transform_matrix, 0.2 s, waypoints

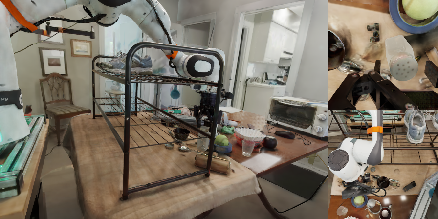R 724 -72 101, -4 -2 -100, 18 -98 1, 70. Camera 201 -661 358, 45 86 -23, 89 -45 7
matrix: 0.983 0.176 -0.041 0.724 0.176 -0.984 -0.017 -0.072 -0.043 0.009 -0.999 0.101; gripper: 0.070

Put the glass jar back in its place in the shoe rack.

matrix: 0.983 0.182 -0.037 0.725 0.182 -0.983 -0.005 -0.071 -0.037 -0.002 -0.999 0.107; gripper: 0.069
